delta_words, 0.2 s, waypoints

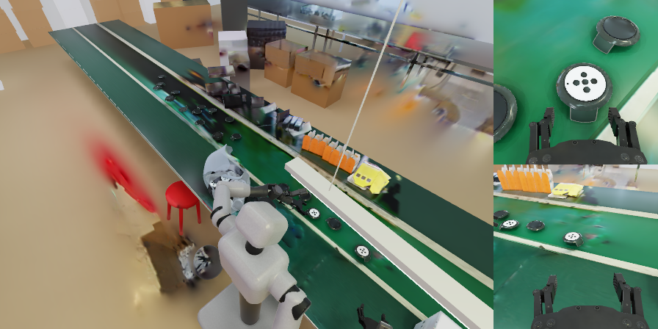R 512 1111 268, 47 24 85, 88 -3 -48, 72. L 385 1304 902, 82 58 -6, -7 -1 -100, 68. Camera 1348, 0 70 71, 100 0 0

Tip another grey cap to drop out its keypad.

L left 4 down 5 near 2 tipaway 1 cw 1 close 1
